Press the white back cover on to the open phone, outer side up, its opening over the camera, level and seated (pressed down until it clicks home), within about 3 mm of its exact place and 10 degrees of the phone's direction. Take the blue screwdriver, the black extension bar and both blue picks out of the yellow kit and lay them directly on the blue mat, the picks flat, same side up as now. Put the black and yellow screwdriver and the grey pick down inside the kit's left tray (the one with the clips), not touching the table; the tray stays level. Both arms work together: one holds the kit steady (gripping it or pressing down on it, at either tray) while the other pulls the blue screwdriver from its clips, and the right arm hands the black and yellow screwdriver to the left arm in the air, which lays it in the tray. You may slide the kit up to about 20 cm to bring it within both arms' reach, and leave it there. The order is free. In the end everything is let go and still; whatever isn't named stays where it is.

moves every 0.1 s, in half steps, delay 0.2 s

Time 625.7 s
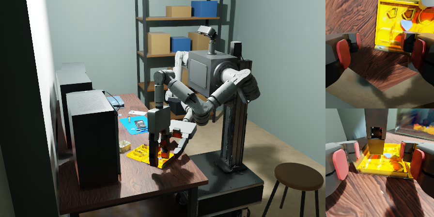C520 R505703619458523412410503544106e535674783 L497704599501599485550513586106e548626586

L495496502
L497498501
hold
hold
hold
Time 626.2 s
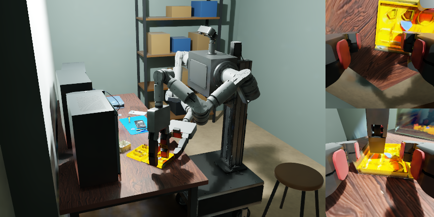C520 R505703619458523412410503544106e535674783 L497703599501599485550513586106e548625586

L497498501
L496496500
L497496501
L497496503
L495496502
L495498502
L497498503
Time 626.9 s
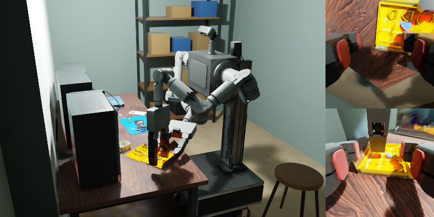C520 R505703619458523412410503544106e535674783 L496702599501599485550513586106e547625587

L497496503
L495496502
L495498502e497506509
Le497508507
hold
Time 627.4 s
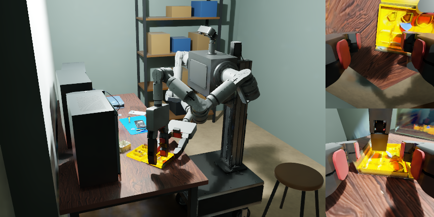C520 R505703619458523412410503544106e535674783 L495701600501599485550513586106e547624587

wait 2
L498500499
L497498501
L497498503
L495498502
L495498502
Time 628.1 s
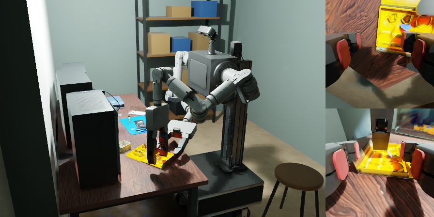C520 R505703619458523412410503544106e535674783 L495701600501599485550513586106e546624588

L495498502
L495498502
L495498502
hold
hold
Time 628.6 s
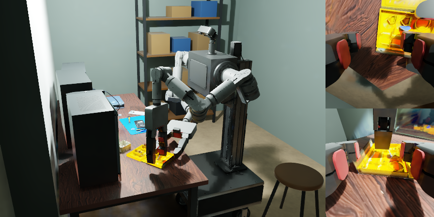C520 R505703619458523412410503544106e535674783 L494700601500599485550513586106e546623589

hold
hold
L497500501
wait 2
L497500503
L495500502
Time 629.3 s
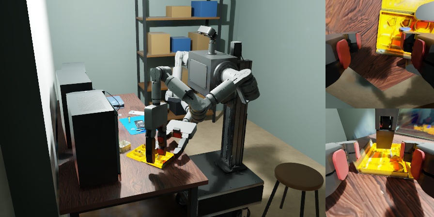C520 R505703619458523412410503544106e535674783 L493700601500599485549513586106e545623589

hold
L497500501
L497500501
hold
L497500501
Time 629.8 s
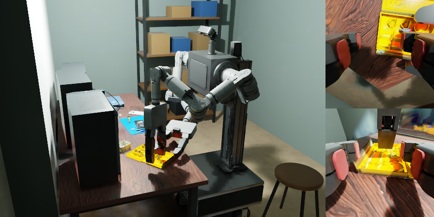C520 R505703619458523412410503544106e535674783 L492700601500599485549513586106e545623590

L495500502
L497500503e496508511
Le497508507
hold
hold
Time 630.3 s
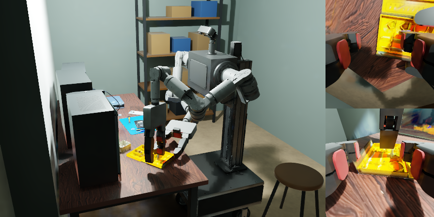C520 R505703619458523412410503544106e535674783 L491700602500599485549513586106e544623591

hold
L498500499
hold
hold
L497500501
hold
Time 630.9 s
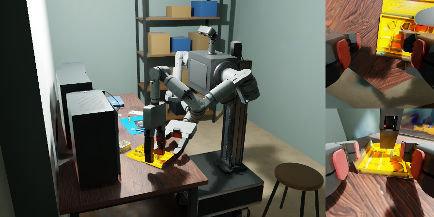C520 R505703619458523412410503544106e535674783 L491700602500599485549513586106e544623591

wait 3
R500502500
R499500502
hold
R500500500
hold
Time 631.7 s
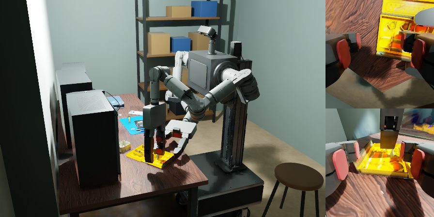C520 R505703619458523412410504544106e535674783 L491700602500599485549513586106e544623592

R500500500
R499498502
hold
R500498500
R500494500
